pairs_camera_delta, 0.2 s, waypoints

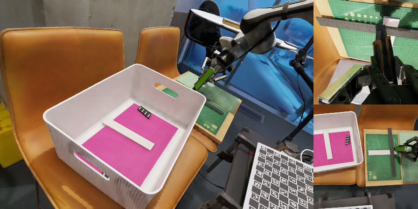R 221 -117 786, -72 69 5, 67 72 -20, 32. Camera 440, 27 -76 -60

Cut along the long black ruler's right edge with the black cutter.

position x=+5 y=+6 z=-1 rotation rx=+0.2 ry=+0.0 rz=-0.1 grip=-32
